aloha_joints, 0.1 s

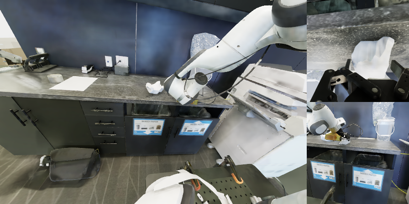R joints -5 36 23 -124 45 219 -34, 689 43 38, 75 -13 -65, 17 99 0, 88. Camera 18 370 376, 83 -14 -54, -9 -99 12
[-0.095, 0.630, 0.401, -2.158, 0.782, 3.827, -0.589, 1.00]

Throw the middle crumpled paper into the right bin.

[-0.097, 0.626, 0.403, -2.168, 0.779, 3.837, -0.584, 1.00]
